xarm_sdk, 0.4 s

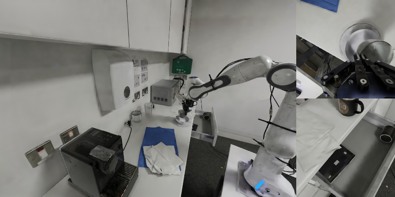R 546 -109 114, 10 -5 -99, 77 -63 11, 5. Camera 228 782 606, 60 -71 -36, -76 -65 0
arm.set_servo_cartesian([545.7, -109.2, 113.9, 173.6, -1.7, 50.6])
arm.set_gripper_position(47)

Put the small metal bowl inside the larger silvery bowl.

arm.set_servo_cartesian([539.1, -104.7, 115.0, 172.4, -0.3, 49.8])
arm.set_gripper_position(0)
